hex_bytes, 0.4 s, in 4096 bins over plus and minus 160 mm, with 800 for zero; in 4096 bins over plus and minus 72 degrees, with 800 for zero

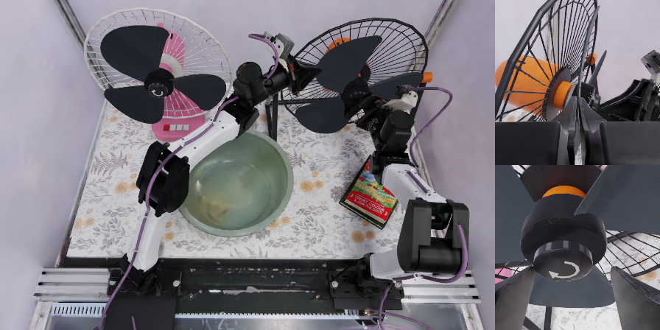R 313 717 624, -7 4 100, 86 51 4, 77. L 171 593 633, 86 -26 43, 40 -17 -90, 3. Camera 966, -1 86 51, 100 1 0

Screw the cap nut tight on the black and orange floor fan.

7FD8018008027F88041AB8017FD802800800800FFF
